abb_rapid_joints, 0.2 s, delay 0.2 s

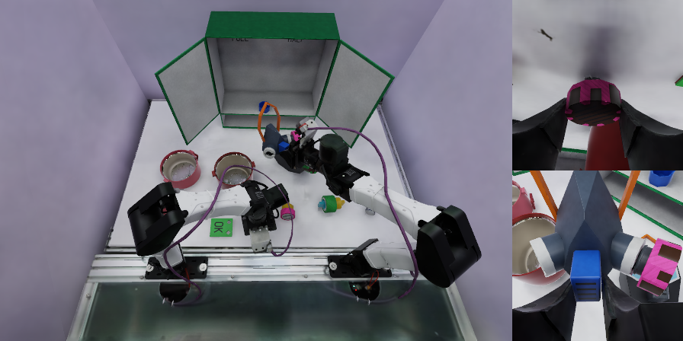R joints 30 75 44 16 -12 2, 340 -60 191, 70 66 -28, 66 -75 -10, 24. L joints -64 97 62 -50 -3 106, 178 37 42, 7 -5 -100, -18 98 -6, 52. Camera -107 37 850, 49 0 -87, -1 -100 0
T_ROB_R: MoveAbsJ [30.4,75.2,44.2,15.6,-11.8,2.4], vmax, fine, tool0;
T_ROB_R: g_MoveTo 24.0;
T_ROB_L: MoveAbsJ [-64.2,97.4,61.9,-49.7,-3.0,105.7], vmax, fine, tool0;
T_ROB_L: g_MoveTo 51.8;

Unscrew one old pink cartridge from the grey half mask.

T_ROB_R: g_MoveTo 0.0;
T_ROB_L: MoveAbsJ [-64.3,98.9,62.0,-52.6,-1.3,105.9], vmax, fine, tool0;
T_ROB_L: g_MoveTo 11.1;
